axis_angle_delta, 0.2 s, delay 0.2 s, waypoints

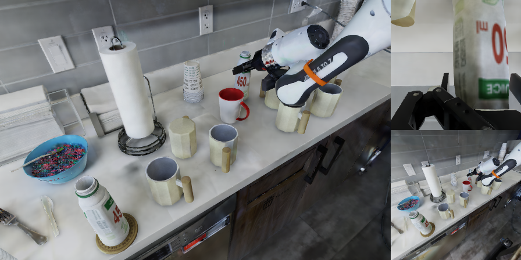R 812 -67 124, 82 0 -57, 0 100 0, 76. Camera 187 505 521, 67 -36 -65, -51 -86 -5

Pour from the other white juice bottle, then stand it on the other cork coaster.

position: 0.1 -0.1 -0.1; rotation: -0.84 0.24 0.49 0.7; gripper: 3.5
